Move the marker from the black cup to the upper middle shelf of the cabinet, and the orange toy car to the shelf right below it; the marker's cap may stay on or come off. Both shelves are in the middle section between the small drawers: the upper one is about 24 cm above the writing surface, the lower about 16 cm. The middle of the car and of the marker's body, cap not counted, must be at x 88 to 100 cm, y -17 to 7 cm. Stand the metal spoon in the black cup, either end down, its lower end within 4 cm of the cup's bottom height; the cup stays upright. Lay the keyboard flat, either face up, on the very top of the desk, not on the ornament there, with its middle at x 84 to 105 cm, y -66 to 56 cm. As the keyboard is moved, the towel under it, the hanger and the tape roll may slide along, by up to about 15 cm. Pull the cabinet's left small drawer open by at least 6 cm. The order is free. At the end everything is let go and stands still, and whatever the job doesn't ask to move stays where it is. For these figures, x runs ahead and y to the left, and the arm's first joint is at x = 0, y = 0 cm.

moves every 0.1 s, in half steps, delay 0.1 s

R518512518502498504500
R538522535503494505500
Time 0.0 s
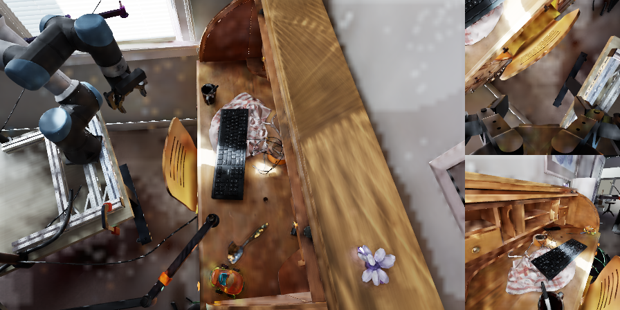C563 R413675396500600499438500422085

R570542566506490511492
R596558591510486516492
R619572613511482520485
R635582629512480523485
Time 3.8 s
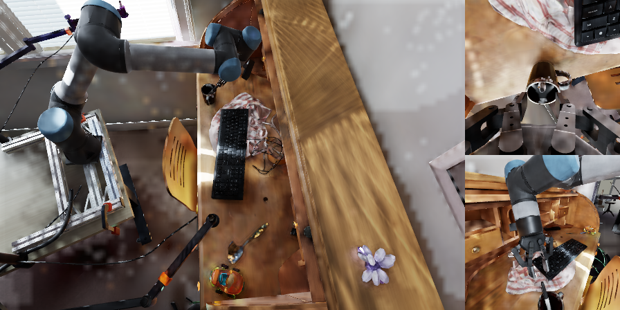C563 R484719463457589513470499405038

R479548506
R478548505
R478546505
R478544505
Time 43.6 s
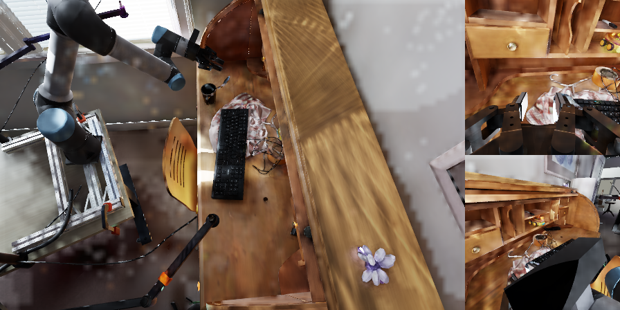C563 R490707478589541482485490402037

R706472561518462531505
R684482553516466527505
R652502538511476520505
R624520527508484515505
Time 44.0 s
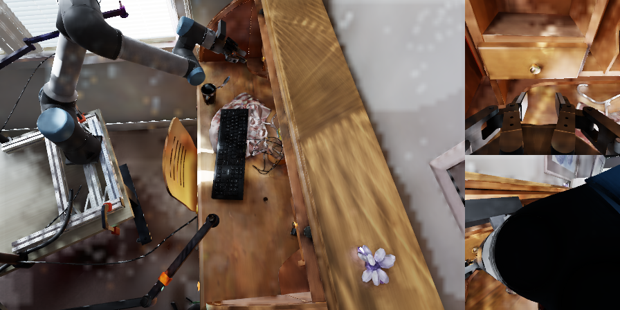C563 R515703486585553500502497400040

R596532517503490508496
R576538510502494504495
R560538507500498503490
R550538503500498503490
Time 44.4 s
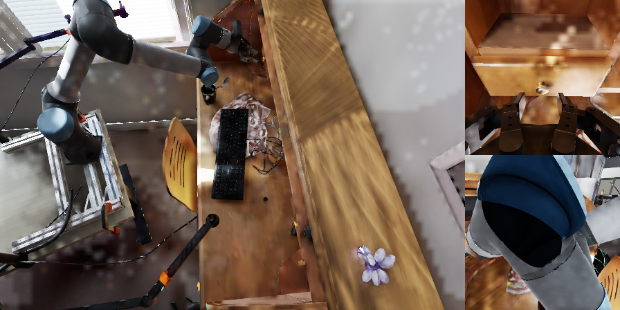C563 R528705488582557506507500400041

R534530503500500503486
R523522501499500502487
R513516500500500500491
R506512500500500500492
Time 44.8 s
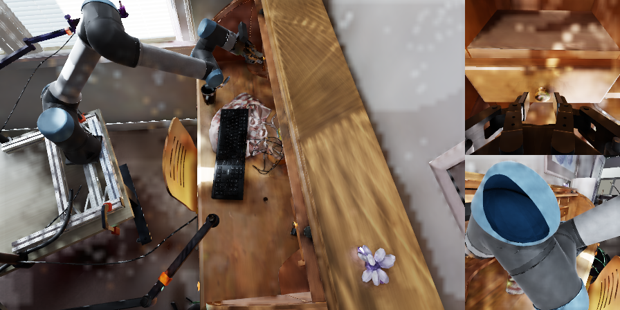C563 R533708489582557506507500400029

R503510500
R502508501
R502508501
R500506500
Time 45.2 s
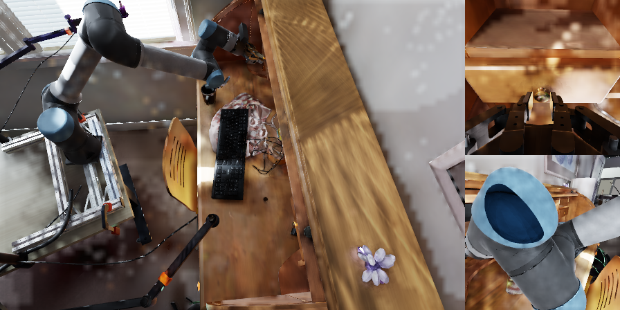C563 R533709489582557506507500400024

R500504500
hold
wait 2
R499500502500500500494
R497500500500500500494
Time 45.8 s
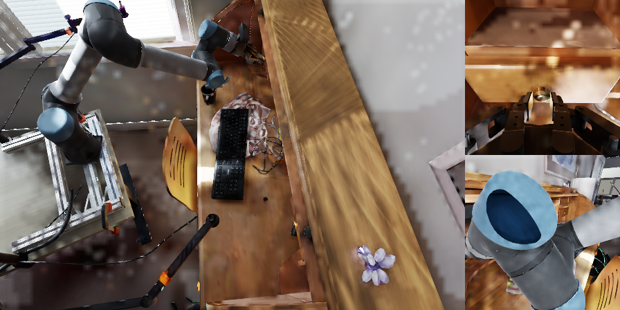C563 R533709489582557506507500400024

R497500500500500500486
R497500500500500500486
R489498498500498500479
R489498498499500502479
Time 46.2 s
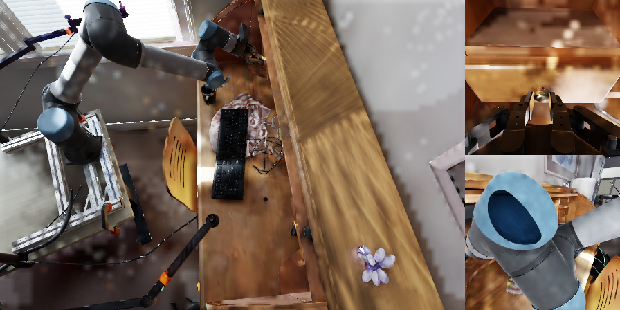C563 R533709489582557506507500400021

R474498496499500502479
R461498496
R441498495
R424498493
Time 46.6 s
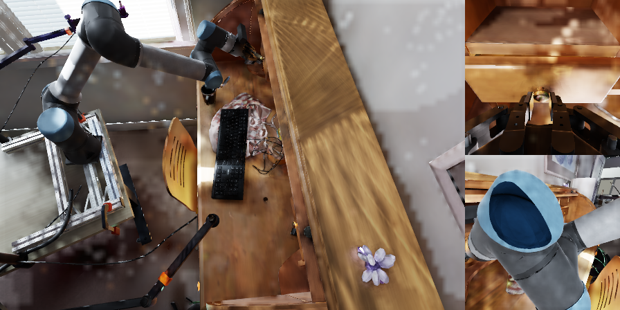C563 R531709488582557506508500400021

R414498492
R407498491
R410498491
R417498492
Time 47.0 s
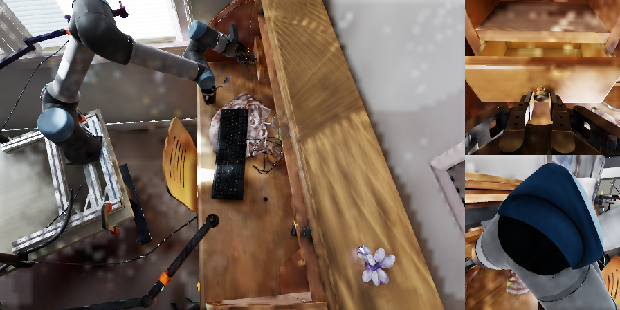C563 R522709488582557506508500400021

R437498493
R459498496
R474498496500500500514
R486498498500500500514
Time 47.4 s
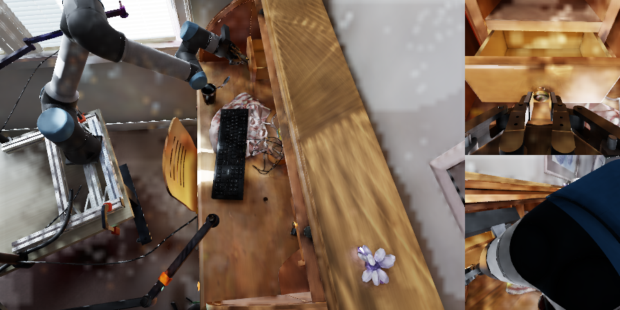C563 R514709487582557506508500400021

R491498498500500500514
R494498498500500500514
R496496499500500500511
R496494499
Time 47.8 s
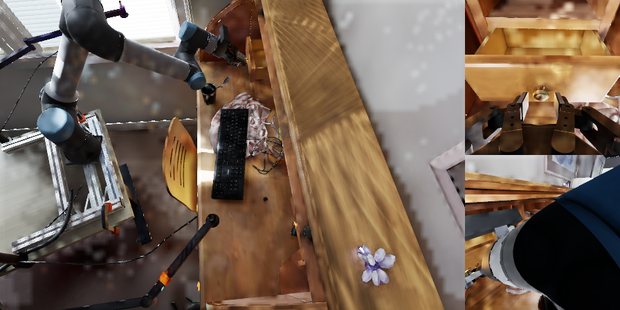C563 R513710487582557506508500400035

R498492499
R498492499
R500492500
R500494500
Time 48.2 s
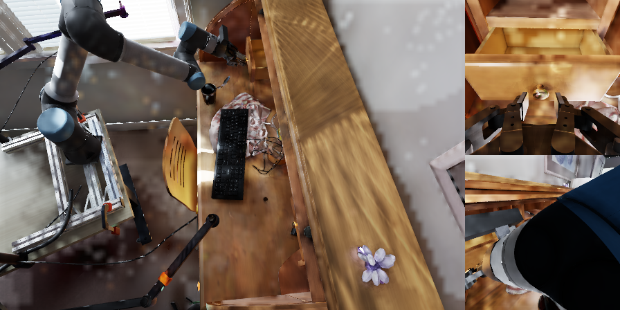C563 R513709487582557506508500400035

hold
hold
hold
hold
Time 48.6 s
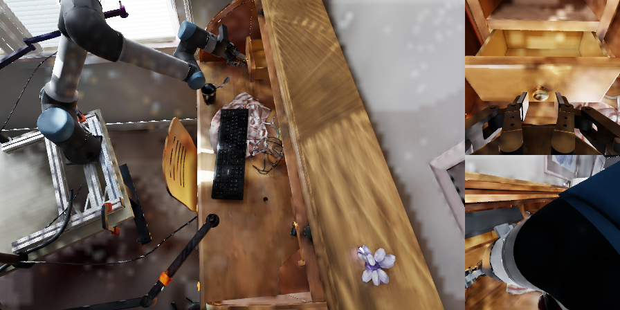C563 R512708487582557506508500400035

hold
R483488498
R463476497
R453470465506512505500
R450468436509526511500
R457480381521546518500
R468492335530564523500
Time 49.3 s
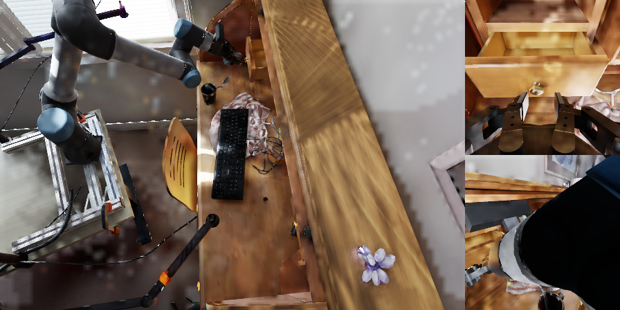C563 R508705483581558504503502400035

R464514303543576524500
R458532285553582522500
R445552279564584515500
R435566281570582510500
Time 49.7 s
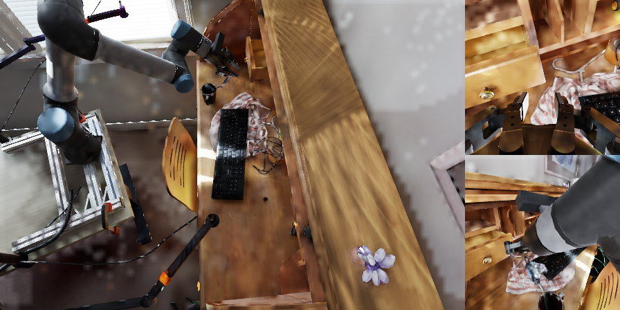C563 R503706459574567490470520407035

R424578285575580504500
R417586289579578500500
R413592294580576495500
R410594298582576494500
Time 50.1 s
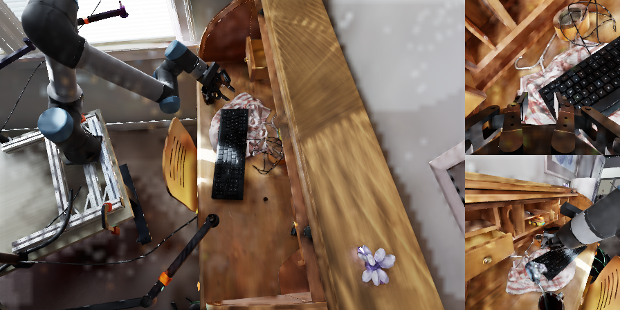C563 R495715436569571488445542428035

R408596300582576491505
R407596301582576491505
R411594315576570491505
R418594329570564492505
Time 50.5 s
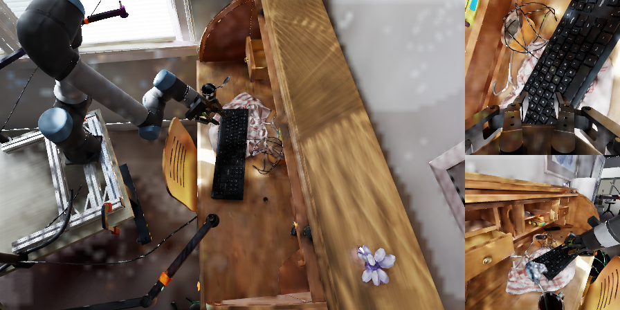C563 R485726411568572491429563467037

R436598363555550494500
R452602393541536495500
R470598427525522498500
R482594450514514499500
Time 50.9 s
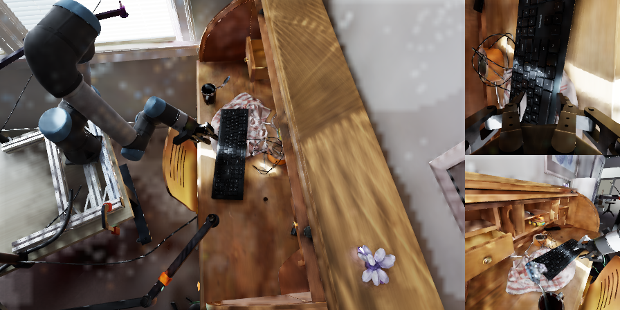C563 R477738392569572494428569501040

R488572471508506499500
R493550484
R494532492
R495520496
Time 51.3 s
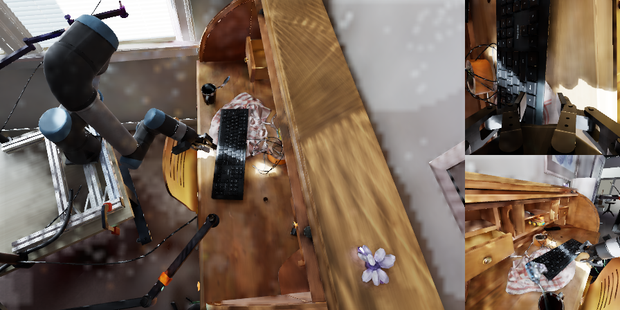C563 R476745389569572494429570505040

R497512497
R498510499
R498508499
R498506499
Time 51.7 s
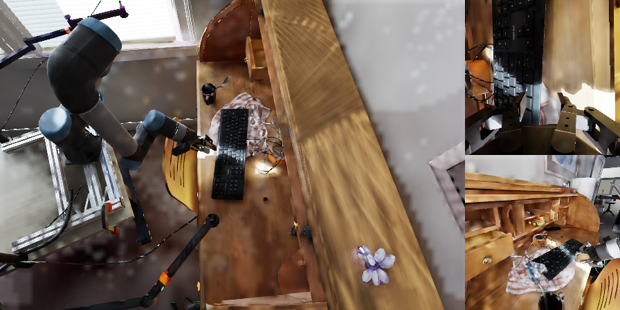C563 R475747389569572494428570506040

hold
hold
hold
hold
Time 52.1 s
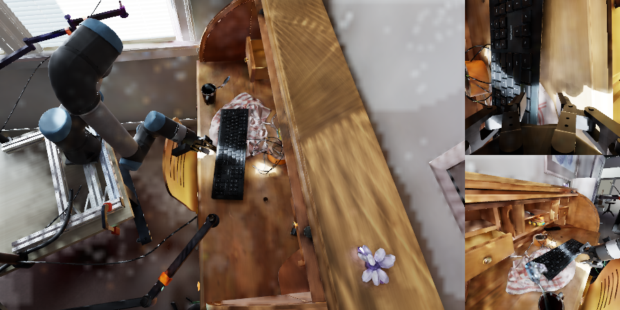C563 R475747388569572495428569506040

hold
R510502501500502500500
R521506500
R533508499
R540510500500504500500
R544508498
R547506498
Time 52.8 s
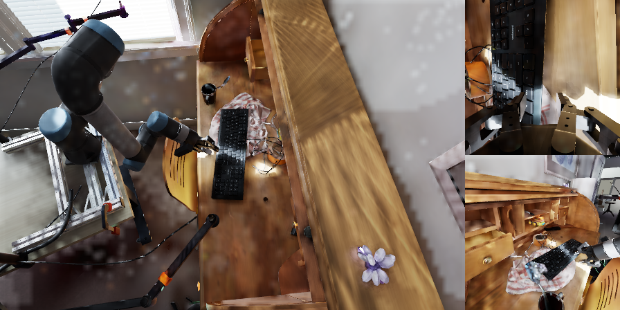C563 R478748388569572494428569507040

R547504498
R547504498
R535502499
R524502500
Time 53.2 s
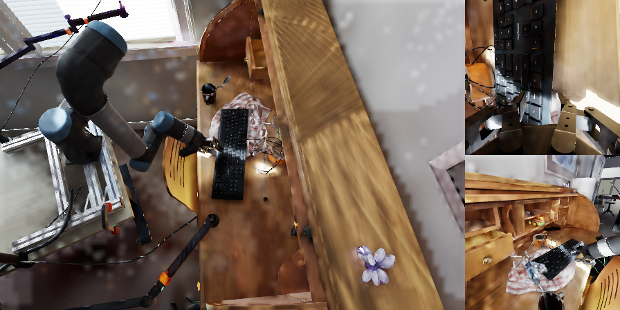C563 R484749388569572493428569507040

R518488500
R516476500498500499500
R518458500498500496500
R524442500498500490500
